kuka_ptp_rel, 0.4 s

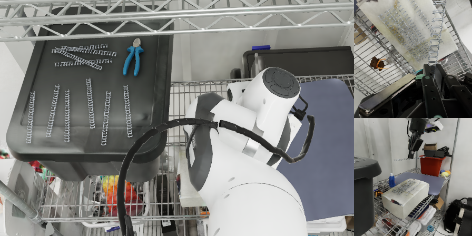R joints -28 11 18 -117 14 133 -78, 603 -67 294, 13 21 -97, -85 52 0, 12. Camera 149 -4 1150, 54 7 -84, 4 -100 -6

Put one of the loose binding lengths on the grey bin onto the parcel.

PTP_REL {A1 0.08, A2 11.47, A3 -0.01, A4 3.87, A5 -4.07, A6 1.51, A7 -18.88}
GRIP(0.4)
